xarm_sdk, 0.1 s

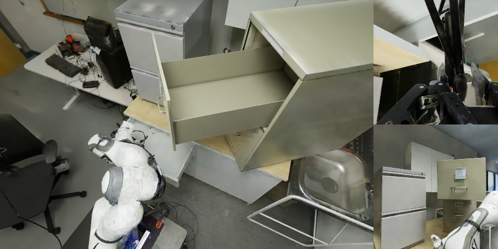R 473 364 95, 43 67 -61, -84 54 0, 33. Camera 102 -346 1116, 49 28 -82, 50 -87 0
arm.set_servo_cartesian([473.0, 364.3, 94.7, -179.7, 52.6, -122.3])
arm.set_gripper_position(347)

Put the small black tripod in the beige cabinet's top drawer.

arm.set_servo_cartesian([476.7, 366.5, 102.0, -179.9, 53.2, -122.9])
arm.set_gripper_position(0)
